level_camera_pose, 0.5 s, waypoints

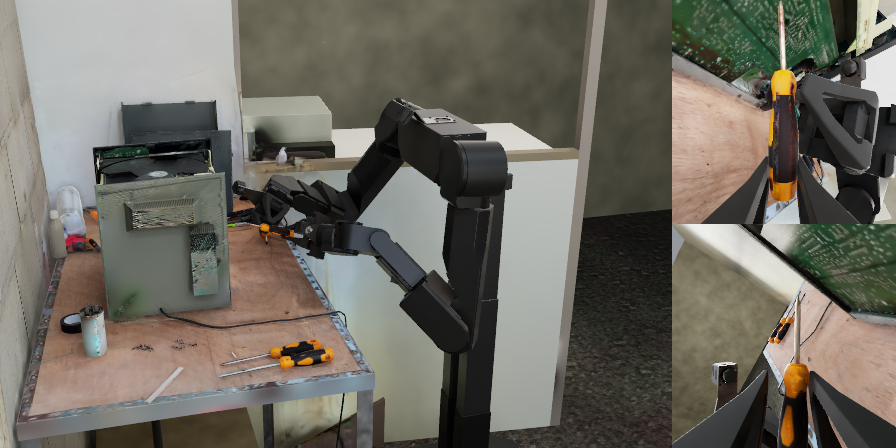R -160 642 1751, -4 18 -98, -54 82 17, 30. L -114 671 1772, -89 10 45, 15 -86 48, 20. Base. Camera 783, 0 34 94, 100 0 0
R460660688496518402446582517030 L471668693411510545515414548020 B500500500

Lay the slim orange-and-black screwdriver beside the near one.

R461658701502524403437576518036 L473671685414526545505418556000
